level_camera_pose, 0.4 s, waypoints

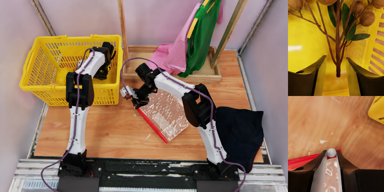R -57 912 477, -63 72 -29, -44 -3 90, 17. L -263 935 686, -49 86 18, -8 -24 97, 37. Camera 971, -1 86 51, 100 1 0
R486728369437572471456497590017 L434734422451586518492476597037

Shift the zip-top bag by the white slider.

R486730355447569450432501574000 L435733422452586518493475597036
